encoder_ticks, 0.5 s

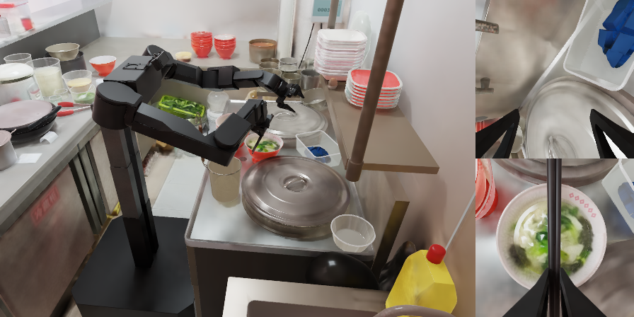R joints -67 -1 79 -73 -61 7 71, 458 168 163, 16 34 -93, 97 -22 9, 11. L joints 52 -44 -40 78 19 -24 -54, 617 362 224, 76 11 -64, -47 -58 -66, 78. Camera 500 -1114 903, -9 82 -56, 99 11 0
1282,2042,2947,1219,1359,2122,2859,11,2637,1543,1588,2938,2265,1772,1435,78

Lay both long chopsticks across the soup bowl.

1308,2037,2973,1260,1392,2139,2807,0,2637,1543,1588,2938,2265,1772,1435,79
